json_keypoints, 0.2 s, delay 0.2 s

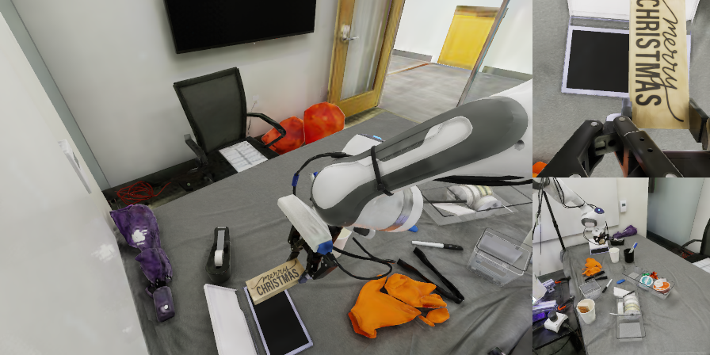R 559 366 116, 7 43 -90, 99 -15 1, 52. Camera 307 606 660, 66 -43 -61, -56 -82 -3
{"arm": {"points": [550.4, 313.5, 223.4, 523.5, 371.2, 115.5, 594.8, 360.0, 115.9]}}

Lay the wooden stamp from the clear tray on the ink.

{"arm": {"points": [560.9, 313.2, 160.5, 556.0, 367.8, 52.5, 587.9, 360.8, 52.5]}}
